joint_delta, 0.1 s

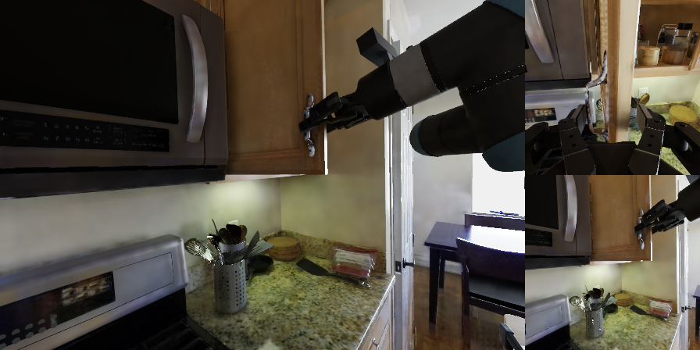R joints -148 -110 122 -172 -128 12, 394 225 597, 96 -13 -26, -13 -99 0, 57. Camera 188 626 520, 66 -75 -4, -75 -66 -3

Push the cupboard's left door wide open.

R558550463512423539499
